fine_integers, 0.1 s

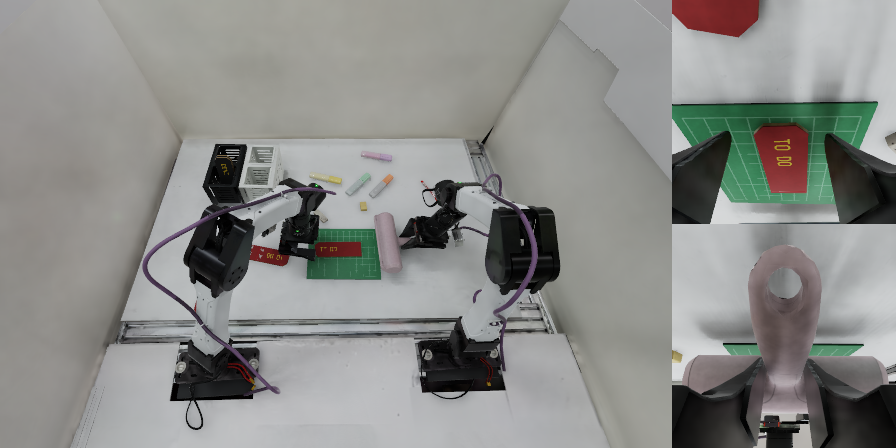R 310 -212 47, -2 34 -94, -100 -1 2, 29. L 316 69 30, -2 8 -100, 99 -10 -3, 76. Camera -110 19 852, 52 -3 -85, -4 -100 0
31020,-21237,4692,-20434,20354,3800,2946,31607,6851,3027,-22813,-20521,-505,7577

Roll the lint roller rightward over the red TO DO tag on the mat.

30691,-21333,5548,-20549,20177,3710,0,31627,5313,4070,-23726,-22036,2075,8177
